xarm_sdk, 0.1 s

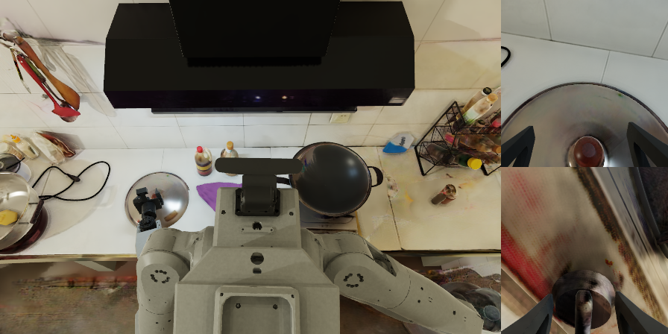R 226 -320 72, 88 1 -47, 40 -52 75, 51. L 407 506 151, 88 29 -38, 32 -95 0, 75. Camera -155 4 1459, 48 2 -88, 3 -100 -1
right.set_servo_cartesian([225.6, -320.2, 72.3, 121.9, -27.6, 74.5])
right.set_gripper_position(481)
left.set_servo_cartesian([406.6, 505.9, 150.5, -179.8, -67.4, 18.2])
left.set_gripper_position(709)

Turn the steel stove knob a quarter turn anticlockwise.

right.set_servo_cartesian([230.2, -324.8, 75.1, 117.4, -8.4, 85.7])
right.set_gripper_position(417)
left.set_servo_cartesian([406.5, 505.9, 150.4, -179.8, -67.4, 18.1])
left.set_gripper_position(724)
